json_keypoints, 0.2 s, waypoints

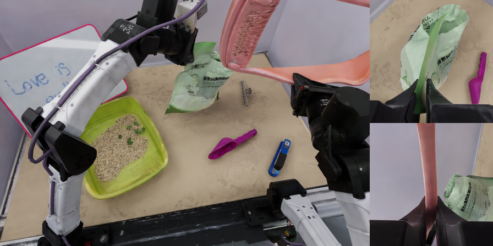R 221 -337 364, 91 -39 -13, -15 -1 -99, 8. L 396 -99 324, 53 -66 -53, -77 -64 2, 7. Camera -124 1 749, 56 -9 -82, -16 -99 0
{"right": {"points": [111.5, -290.2, 380.4, 223.1, -336.6, 378.3, 218.7, -337.0, 350.2]}, "left": {"points": [332.0, -20.7, 387.8, 385.6, -108.1, 324.0, 406.5, -90.6, 323.4]}}

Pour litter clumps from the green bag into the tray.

{"right": {"points": [111.5, -290.2, 380.4, 222.4, -336.6, 374.2, 219.4, -336.9, 354.4]}, "left": {"points": [340.2, -35.4, 392.5, 390.0, -132.8, 342.3, 406.1, -121.2, 339.7]}}
